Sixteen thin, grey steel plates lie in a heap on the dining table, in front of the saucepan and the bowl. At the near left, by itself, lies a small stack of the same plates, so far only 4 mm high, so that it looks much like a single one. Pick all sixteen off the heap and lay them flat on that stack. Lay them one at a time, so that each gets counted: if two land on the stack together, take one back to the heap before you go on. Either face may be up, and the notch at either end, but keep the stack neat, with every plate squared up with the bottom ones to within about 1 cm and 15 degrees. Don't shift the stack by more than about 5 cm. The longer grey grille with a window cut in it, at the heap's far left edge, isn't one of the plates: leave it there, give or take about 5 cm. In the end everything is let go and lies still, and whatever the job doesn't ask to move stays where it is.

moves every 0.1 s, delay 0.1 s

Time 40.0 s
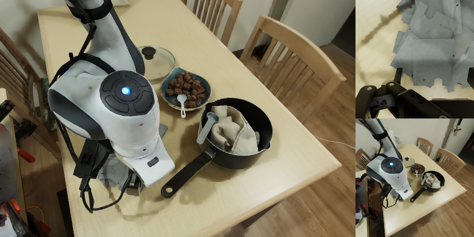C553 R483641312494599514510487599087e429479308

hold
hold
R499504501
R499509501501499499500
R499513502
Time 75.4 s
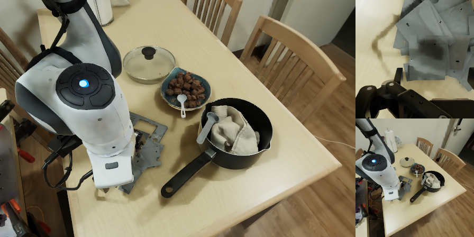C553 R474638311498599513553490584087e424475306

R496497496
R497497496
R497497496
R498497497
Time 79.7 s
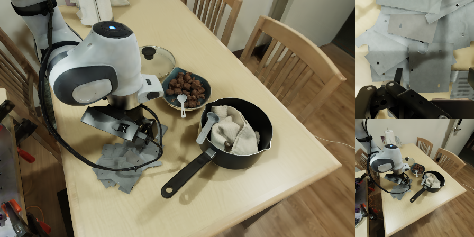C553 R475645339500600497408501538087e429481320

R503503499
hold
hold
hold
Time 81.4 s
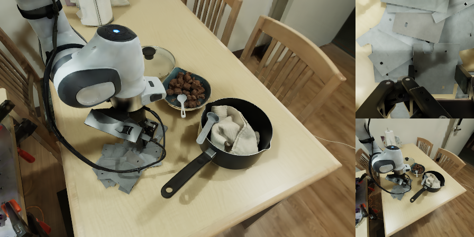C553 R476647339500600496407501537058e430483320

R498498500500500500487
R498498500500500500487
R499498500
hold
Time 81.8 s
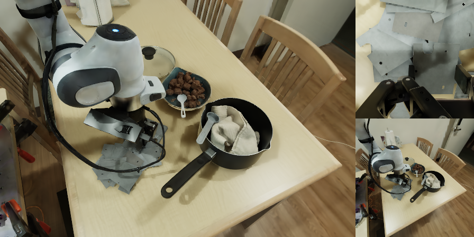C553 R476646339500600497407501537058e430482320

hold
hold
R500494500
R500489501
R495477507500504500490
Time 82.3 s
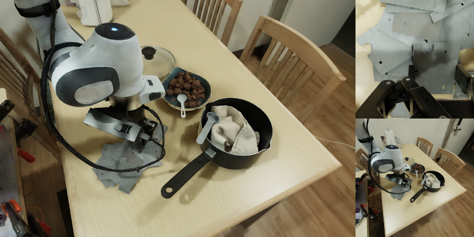C553 R476646339500600497407501537058e429481320

R490466513500507501490
R477464527499513501490
R467464540499519501490
R456473553499523501490
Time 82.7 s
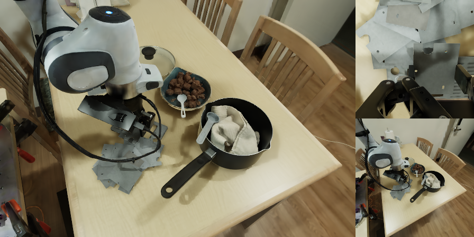C553 R474638344501600498410502544058e423477320

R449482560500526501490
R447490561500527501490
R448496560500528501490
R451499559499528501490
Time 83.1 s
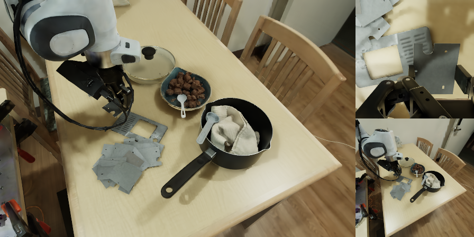C553 R459632364501600500423501563058e412472326

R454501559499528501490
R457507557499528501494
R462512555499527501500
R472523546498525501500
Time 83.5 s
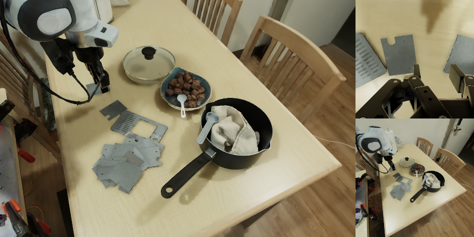C553 R443632383500600501441499581045e405472333

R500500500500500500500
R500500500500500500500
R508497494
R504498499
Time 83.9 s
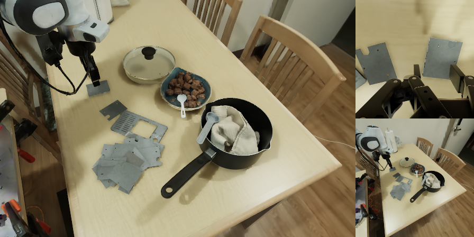C553 R437633388500600502448498586045e402473337

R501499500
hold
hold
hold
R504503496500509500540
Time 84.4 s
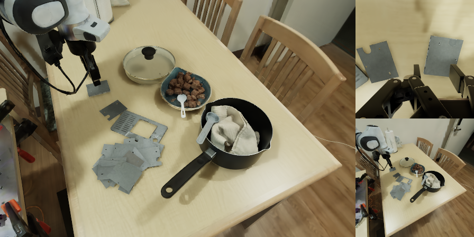C553 R438632388500600502448498586045e402472336

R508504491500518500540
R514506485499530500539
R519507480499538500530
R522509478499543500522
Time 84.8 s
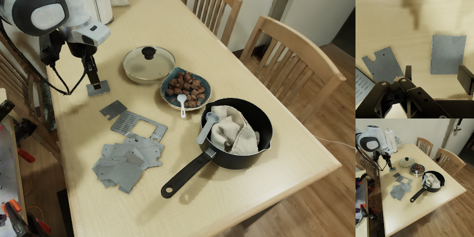C553 R439632386500600502465498594070e402472336

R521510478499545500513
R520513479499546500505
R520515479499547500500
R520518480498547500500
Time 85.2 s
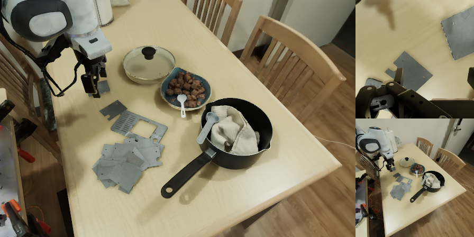C553 R445633379500600502509498600087e403473335

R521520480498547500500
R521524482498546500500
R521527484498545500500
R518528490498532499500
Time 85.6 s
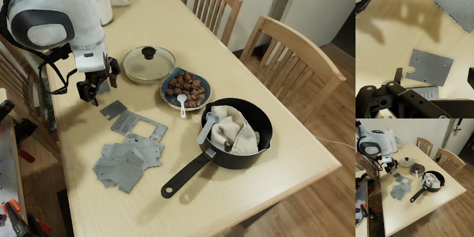C553 R449637372499600501553499585087e405475337

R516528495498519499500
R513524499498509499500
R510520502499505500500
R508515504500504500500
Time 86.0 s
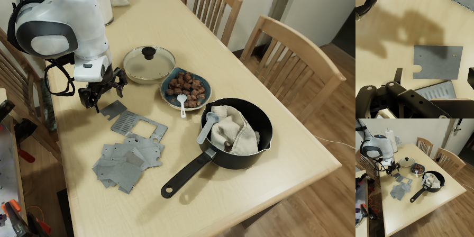C553 R452642368499600500568500573087e408478341

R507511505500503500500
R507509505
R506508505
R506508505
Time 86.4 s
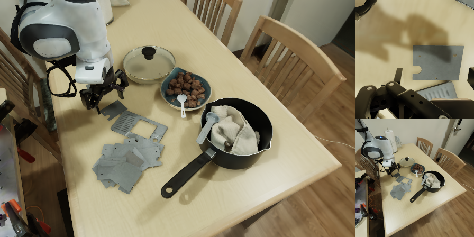C553 R452643369499600500569500573087e410479342

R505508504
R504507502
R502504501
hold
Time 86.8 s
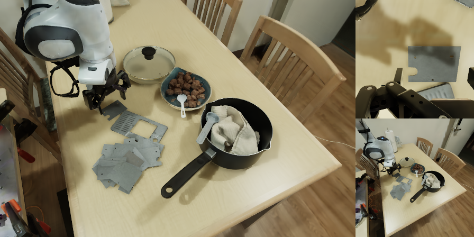C553 R453645370499600500570501572087e411481343

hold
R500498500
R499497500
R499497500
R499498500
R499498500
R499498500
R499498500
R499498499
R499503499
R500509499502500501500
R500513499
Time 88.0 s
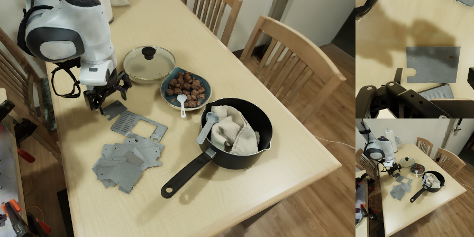C553 R454645370499600500570500571087e412481344

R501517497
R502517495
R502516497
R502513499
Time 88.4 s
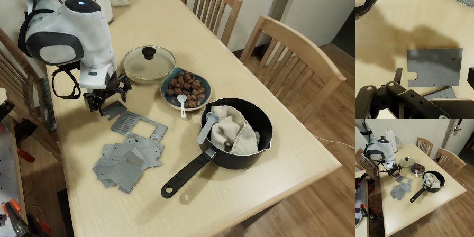C553 R453648370499600502572500569087e415483343

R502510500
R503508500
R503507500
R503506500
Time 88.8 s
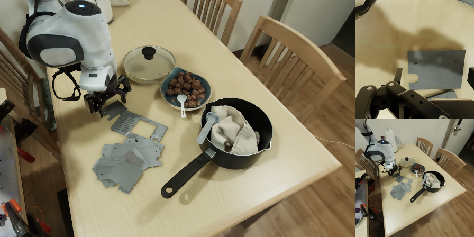C553 R453649370499600502571500570087e416484344

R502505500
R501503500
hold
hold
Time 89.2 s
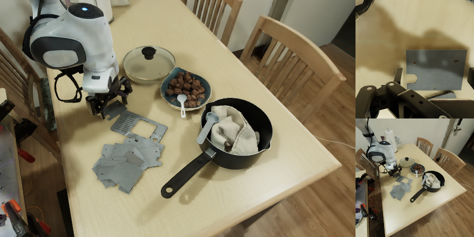C553 R454651370498600501570500571087e417485344

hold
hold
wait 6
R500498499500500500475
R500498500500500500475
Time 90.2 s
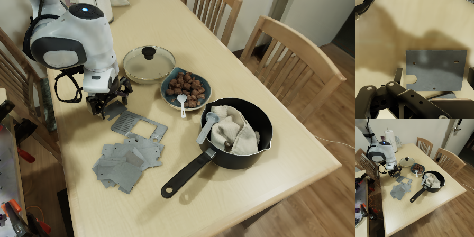C553 R454651370498600501570500571086e417485344

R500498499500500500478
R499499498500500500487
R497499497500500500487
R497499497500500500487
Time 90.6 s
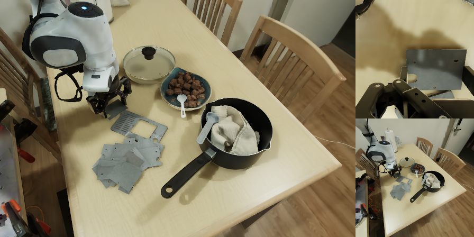C553 R454650370499600502570499571075e417485344

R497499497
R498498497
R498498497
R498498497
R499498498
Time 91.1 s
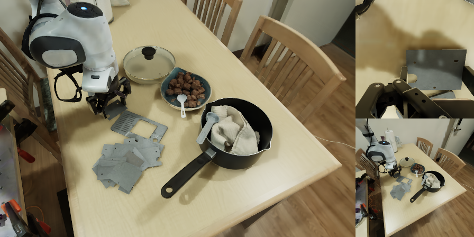C553 R454650370499600502570499571075e417485344

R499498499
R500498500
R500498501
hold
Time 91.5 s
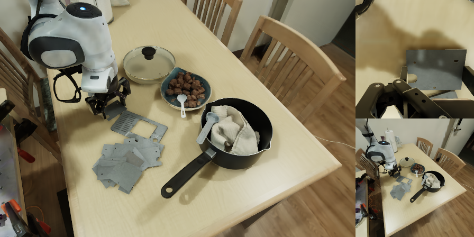C553 R454650369499600502570499571075e417485344

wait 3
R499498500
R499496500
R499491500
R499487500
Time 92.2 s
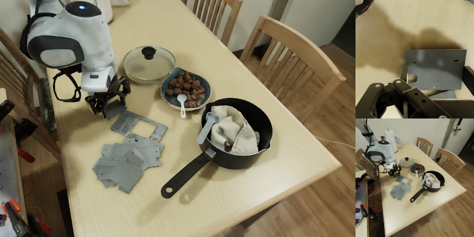C553 R454649370499600502570499571075e416484343

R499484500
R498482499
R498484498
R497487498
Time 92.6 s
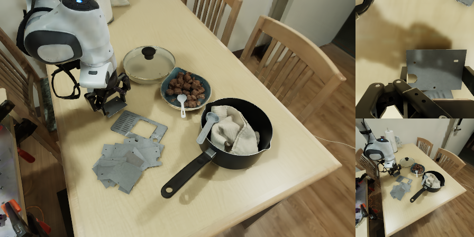C553 R454645370500600503570498572075e414481342

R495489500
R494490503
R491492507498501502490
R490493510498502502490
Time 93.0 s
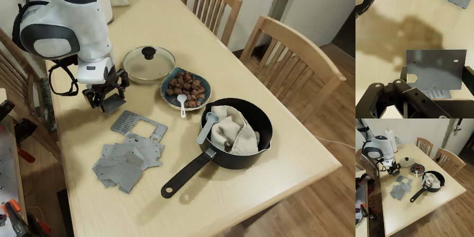C553 R454642371500600503569497572075e411479341

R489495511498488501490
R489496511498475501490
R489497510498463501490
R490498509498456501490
